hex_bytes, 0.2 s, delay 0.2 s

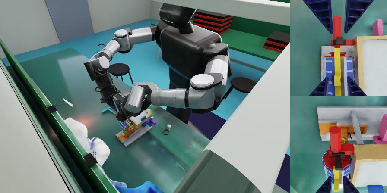R -162 666 643, 28 91 -29, 73 -1 69, 17. L -115 676 589, -31 87 38, 74 -3 68, 27. Camera 871, 0 65 76, 100 0 0

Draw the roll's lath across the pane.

800800800800800800D838027FD81080D8097F3FFF
